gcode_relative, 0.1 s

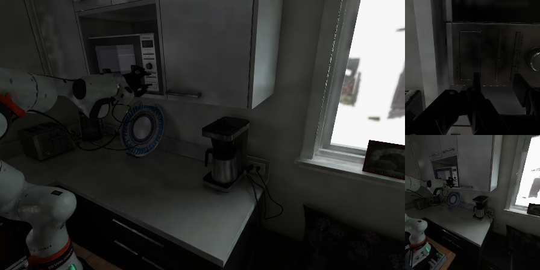R 558 -23 592, 100 -2 -1, 1 -1 100, 44. Camera -235 -739 710, 82 45 -36, 47 -88 -2

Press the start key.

G91 G1 X0.0 Y0.0 Z0.0 A0.0 B0.0 C0.0 S43.8
